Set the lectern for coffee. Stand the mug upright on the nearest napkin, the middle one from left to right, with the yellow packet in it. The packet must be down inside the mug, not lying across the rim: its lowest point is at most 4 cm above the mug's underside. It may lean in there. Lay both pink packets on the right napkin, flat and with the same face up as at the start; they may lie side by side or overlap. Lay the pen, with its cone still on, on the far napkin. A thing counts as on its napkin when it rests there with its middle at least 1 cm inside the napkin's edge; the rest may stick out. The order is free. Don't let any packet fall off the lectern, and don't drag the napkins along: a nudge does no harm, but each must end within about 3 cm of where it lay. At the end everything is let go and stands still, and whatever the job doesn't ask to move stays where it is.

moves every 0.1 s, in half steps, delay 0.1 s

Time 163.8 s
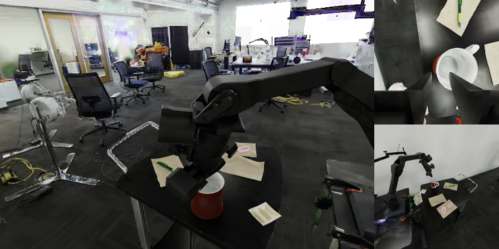C524 R503583347483593533566486574029

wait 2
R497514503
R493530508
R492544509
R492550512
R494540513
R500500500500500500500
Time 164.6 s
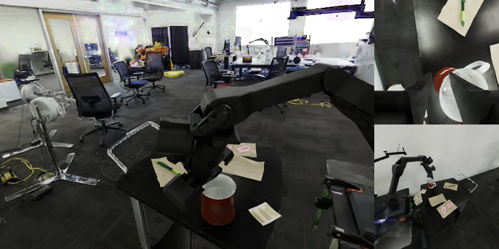C524 R502589348484593534566484574030

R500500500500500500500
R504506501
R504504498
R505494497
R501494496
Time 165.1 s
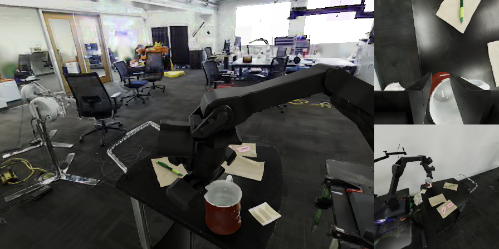C524 R503589348486593534565482574030

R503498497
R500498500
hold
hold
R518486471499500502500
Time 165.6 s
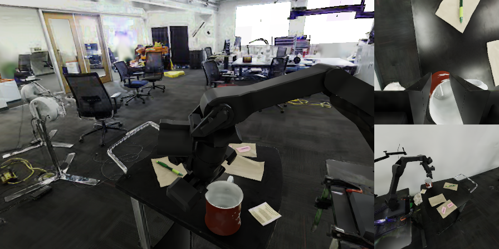C524 R503589347487593534565482574030

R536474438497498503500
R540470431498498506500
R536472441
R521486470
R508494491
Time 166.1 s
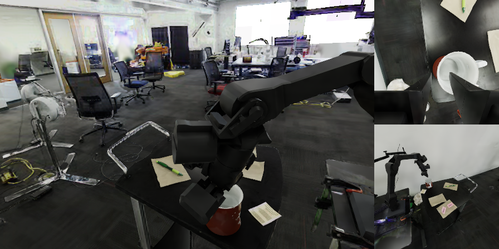C524 R511583335484593533565485574030

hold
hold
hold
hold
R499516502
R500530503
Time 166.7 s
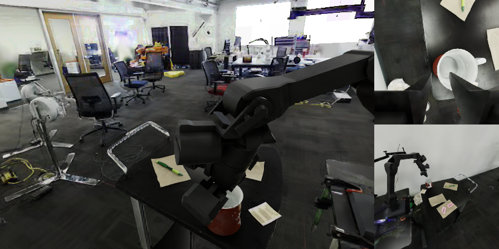C524 R511583335484593533566485574030

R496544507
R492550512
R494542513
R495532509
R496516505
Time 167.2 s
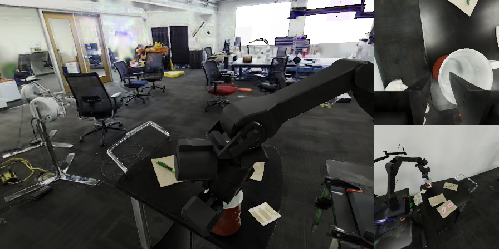C524 R510593337484593533566485574030

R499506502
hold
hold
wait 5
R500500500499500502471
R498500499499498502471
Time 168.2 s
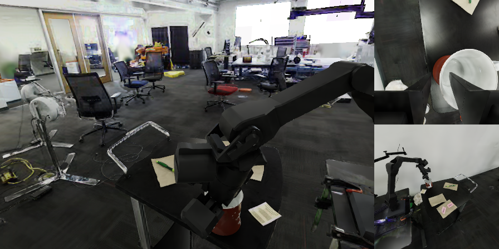C524 R510594337484593533565485574023

R500500500500498500485
R502502501
hold
R500500503
R500482500
R501466498
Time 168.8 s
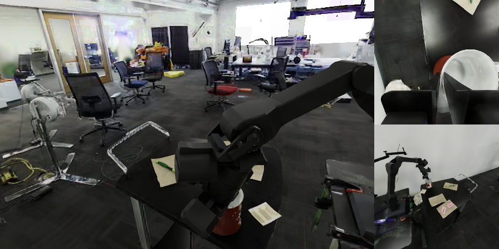C524 R510594337484593533565485575004

R497456500
R500460500
R498476499
R500490500
R499496502
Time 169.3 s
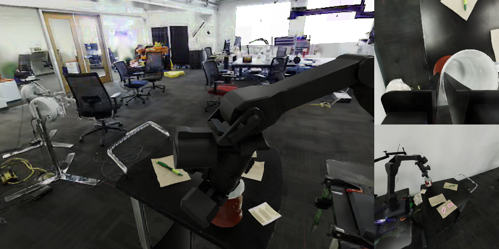C524 R510587337484593533565485575004

hold
R497496500
hold
hold
R516498536500490500497
R536500571500480500497
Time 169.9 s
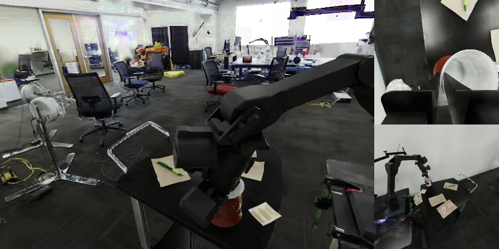C524 R511587338483593532563485576004

R553504603501472498497
R558502613503468500497
R560504614501468498497
R560502614501468498497
R560502614501468498497
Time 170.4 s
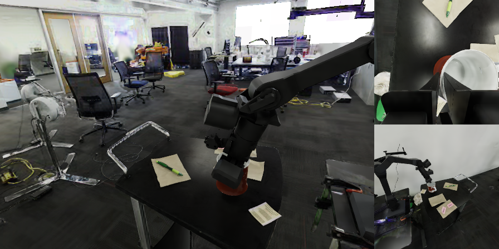C524 R524587363477593527544485589004

R560502614503468500497
R553506603502470501497
R548514590501472498497
R532526557500482500497
R519532536500492500497
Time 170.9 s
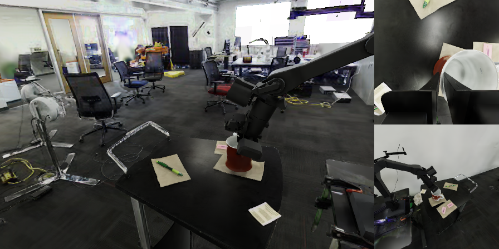C524 R537589388471594520521486597004

R506534511
R500528503
R498516499
R498506499
R501506498
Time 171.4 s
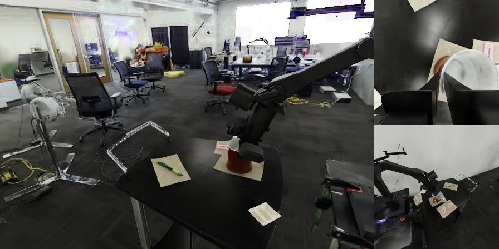C524 R538594391470593520519486597004

R501506498
R501504498
R501506498
R501504498
hold
R501504498
hold
R501502498500500500531
R503504500500500500531
R503500500500500500525
R503494500
R504468495
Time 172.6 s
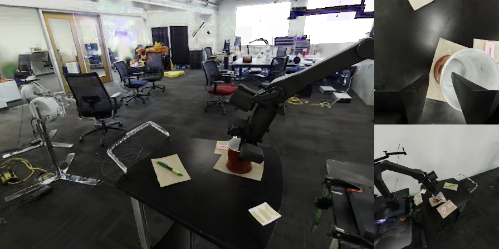C524 R539594391470593520520486597035

R507444492
R506454460499488486500
R504476426498476472500
R504510399498466460500
R502532398497462458500
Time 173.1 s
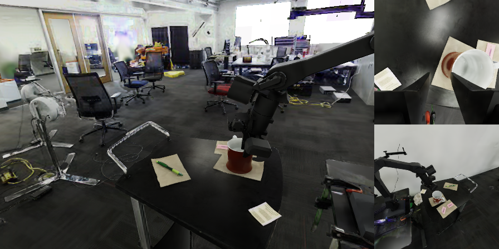C524 R540586381480597516507485599034

R505546398497462455500
R503544396497462455500
R505544398497462455500
R506542399497462455500
R503534418498468463500
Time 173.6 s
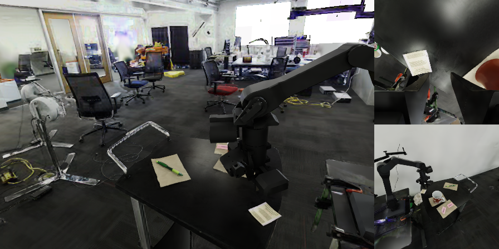C524 R541597356515598512470493595034

R502526435498474472500
R501514469499488486500
R501504490
hold
hold
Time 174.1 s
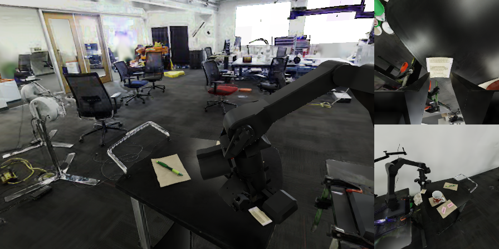C524 R541601346529595514456500590034

hold
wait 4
R503512500500500500539
R504524501500500500539
R506532502500502500525
R506536502
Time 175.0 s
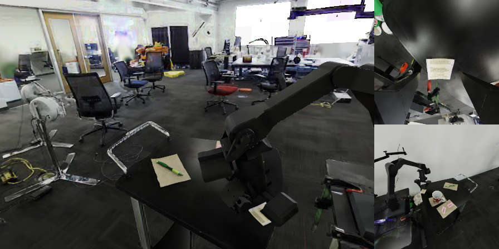C524 R542604346528595514456500590072

R504534501
R502530501
R502522501
R500518500
R500510500
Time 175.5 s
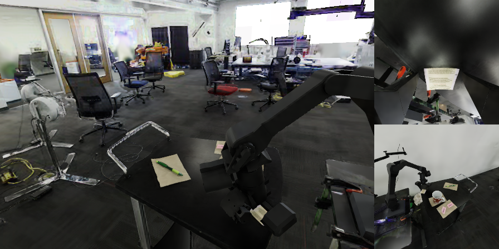C524 R543611346528595514456499590072

R500504500
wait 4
R501504498
hold
R503504500
R504504501500502497480
R503502500500502497480
R500502500500500500491
R497496500
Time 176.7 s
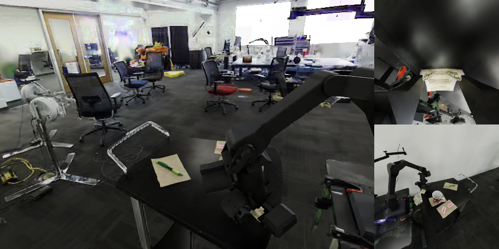C524 R543611346529595514457500590053

R498474499
R500452500
R500446500
R500452500
R499474502
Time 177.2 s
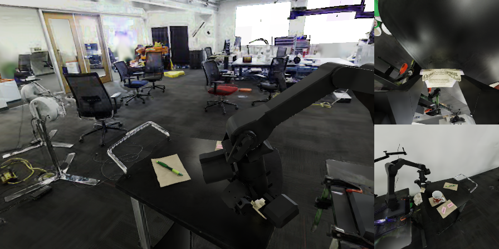C524 R543603346528595514456499590053

R500492500
hold
hold
hold
hold
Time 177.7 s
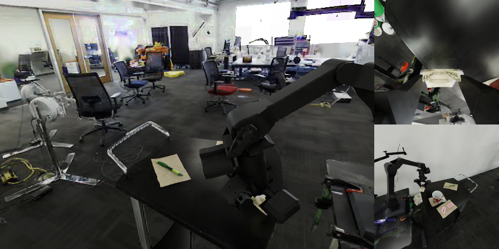C524 R543601346528595514456499590053

hold
R499464523498512511500
R496426544496522523500
R495398563495528533500
R496390568497530537500
R495394578497532537500
R494402588497532537500
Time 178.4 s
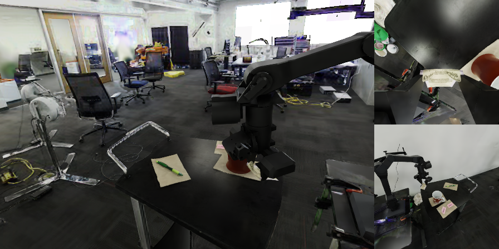C524 R541581358508599508476494597053

R494436607495532539500
R492468624495532539500
R494500631494532537500
R493512632495532536500
R494516609496526531500
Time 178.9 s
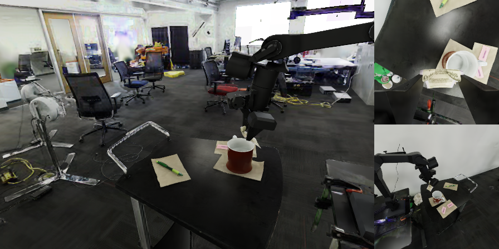C524 R540571387478597505507496600053

R494514588499520526500
R496510544499510513500
R498504514
hold
hold
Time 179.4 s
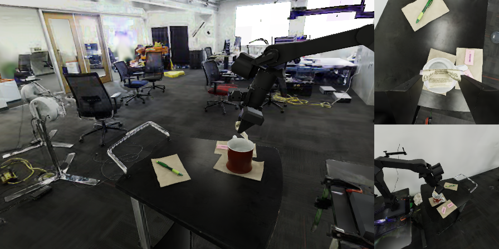C524 R539574401465593508519499598053

hold
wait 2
R500520506501500511500
R501540508504500522500
R505558507505500528500
R503560503506500532500
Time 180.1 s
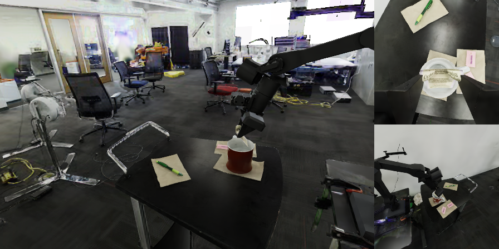C524 R540579402456589509520500598053

R504552498504500522500
R504542498502500513500
R503526500500498506500
R503522500
R502510501
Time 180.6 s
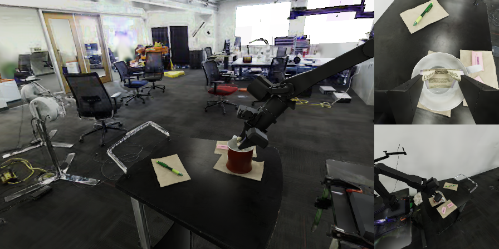C524 R541589402444582511520500598053

R501506498
hold
hold
R501502498500500500508
R500498500500500500508
